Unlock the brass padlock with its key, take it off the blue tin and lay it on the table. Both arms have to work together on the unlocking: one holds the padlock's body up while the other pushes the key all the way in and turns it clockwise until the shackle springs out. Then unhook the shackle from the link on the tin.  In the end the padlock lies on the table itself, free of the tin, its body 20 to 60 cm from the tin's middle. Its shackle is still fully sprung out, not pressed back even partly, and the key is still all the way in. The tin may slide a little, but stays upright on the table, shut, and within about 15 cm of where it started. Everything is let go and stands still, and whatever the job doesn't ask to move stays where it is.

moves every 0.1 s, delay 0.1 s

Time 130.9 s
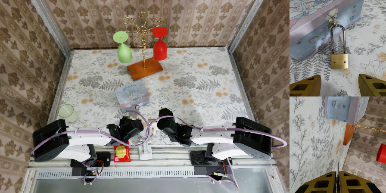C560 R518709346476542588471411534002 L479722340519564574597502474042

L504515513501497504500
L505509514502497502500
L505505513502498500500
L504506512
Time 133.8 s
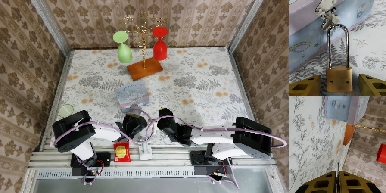C560 R518709346476542588471411534002 L481731347512563576597507479035

L499501499500500501472
L499501499500500501472
L499501499500500501472
L499500498497499501490
L499499498494499501490
L497496496487497501490
L495494495481495501490
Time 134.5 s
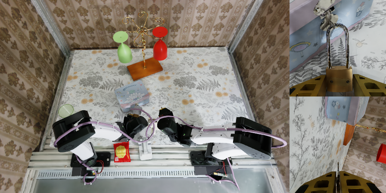C560 R518709346476542588471411534002 L481730347512565575597507478028

L492491493476494501490
L488490491473493501490
L484489491471492502490
L482488491470491502490
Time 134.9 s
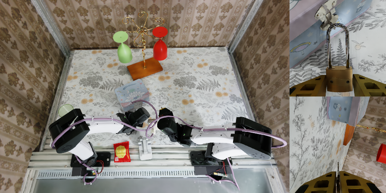C560 R518709346476542588471411534002 L482728348509579560598503482028

L482487491470491503490
L483488491470492503490
R496499499500501500499 L485490491470493504490
R491498498 L485490492470493504490
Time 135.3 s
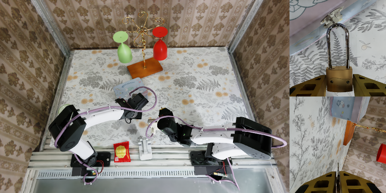C560 R518709346476542588471411534002 L479723350505593537599498490028

R481496497500504501499 L487488493470493504490
R470492497500506503499 L486487494469493504490
R459489496500508505499 L487488492470495504490
R458488495500509505499 L488488490471496504490
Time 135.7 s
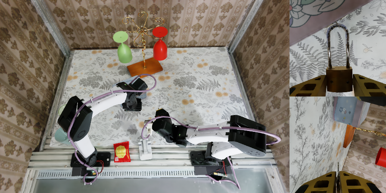C560 R512709345477542588471411535002 L478720354504599513600496500028

R470492496500509504499 L489491485477498504490
R472496496499509503499 L490492484481498504490
R471499495499510502499 L490493483484499504490
R474500496500509501499 L491494484486499504490
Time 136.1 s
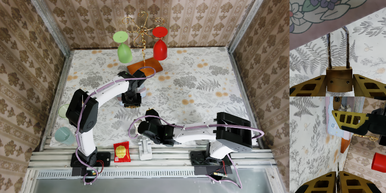C560 R499706343480542588477410538002 L477718355503600496600497504028

R471502494500509501499 L491495485489499503490
R473505494500509501499 L491496484491500503490
R477505495500508500499 L491497485492500503490
R479506494500507501499 L491497485492500503490
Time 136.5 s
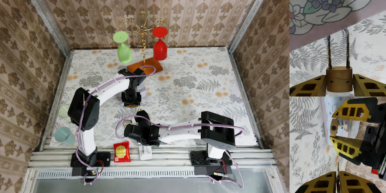C560 R488706341484543589481410540002 L477717355503600492600498504028

R483506496501508500499 L491497485492500503490
R480506497501507500499 L492497486493500503490
R486506497501506499499 L493498489494500503490
R491506499501505499499 L495499493496500502490
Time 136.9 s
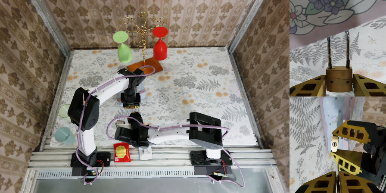C560 R481707340487544589485411542002 L476717353502599488600499504028

R492506501502505499499 L497500496
R491507502502504499499
R491507502502504498499
R493506504502503498499
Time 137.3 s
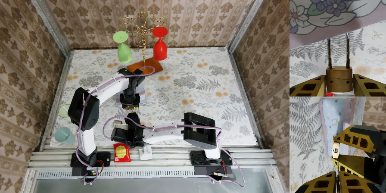C560 R479708340489545589486411543002 L475716351500599485600500504028

R494506506502503498499
R497506506502503498499
R497506507502502499499
R497505506502502499499
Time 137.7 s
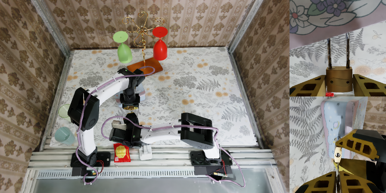C560 R477709340490545589486411543002 L475716351500599485600500504028

R497504506502502499499
R497504506502502499499
R497504506502502499499
R497504506502502499499
R497504506502502499499
R498503506
R499499505
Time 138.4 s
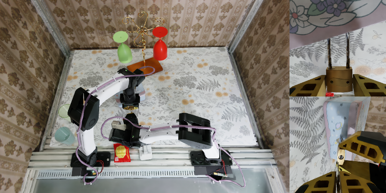C560 R477711340491545589485411543002 L475716351500599485600500504028

R499497503
R498497502
hold
hold
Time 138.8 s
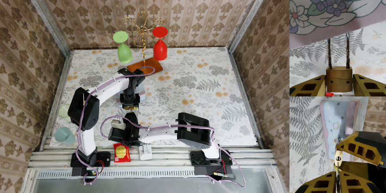C560 R476710341492543590486410542002 L475716351500599485600500504028

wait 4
R500500501
R500500502
R500500503
R500500504
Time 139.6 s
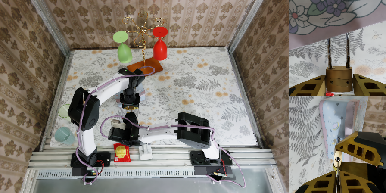C560 R476710342492543590486410542002 L475716351500599485600500504028

R500500502
hold
hold
hold
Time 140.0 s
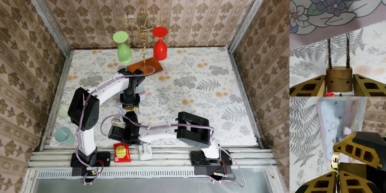C560 R476710343492543590486410542002 L475716351500599485600500504028

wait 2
R500502499
R500503499
R500503499
R500503499
R501503498
R501503498
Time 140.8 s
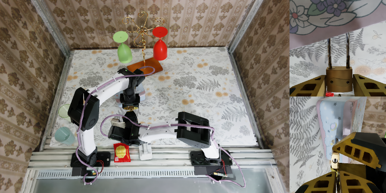C560 R476710343492543590487410542002 L475716351500599485600500504028

R501503498
R501503499
R501503499
R501503499
R501503499
R501503499
R501503499
R500502499
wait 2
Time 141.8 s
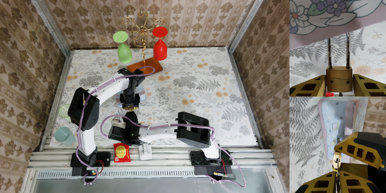C560 R476711343492543590486410542002 L475716351500599485600500504028

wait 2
R500501500
R500501501
R500502502
R500502503
R500503504
R500503504
R501502505
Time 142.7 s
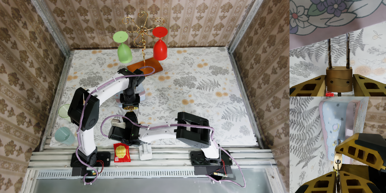C560 R476711343491543590486410542002 L475716351500599485600500504028

R501502506
R502501506
R502501506
R502501505
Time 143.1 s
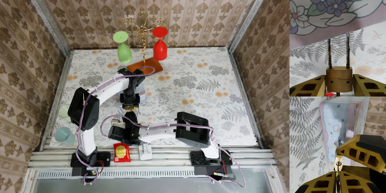C560 R476712343491543590486410542002 L475717351500599485600500504028

R502500504
R502501504
R502501504
R502500504
R502500504
R502500504
